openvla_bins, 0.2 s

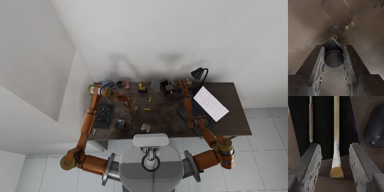R 273 -74 1534, -7 11 99, 98 -19 9, 22. L -119 148 1525, 0 46 89, 79 55 -29, 13. Camera 1446, -1 -47 -88

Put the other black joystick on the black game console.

128 128 128 128 128 128 67 128 123 120 128 128 128 35
